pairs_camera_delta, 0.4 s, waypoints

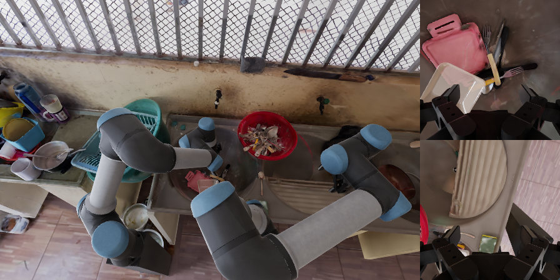R 456 154 849, -6 58 81, 15 81 -56, 85. L 11 119 1246, 9 69 72, 71 -55 44, 85. Camera 1072, 2 -56 -83

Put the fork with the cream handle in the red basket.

R: position x=+0 y=+0 z=+0 | L: position x=+6 y=+70 z=+104 rotation rx=-4.6 ry=-12.7 rz=-15.4
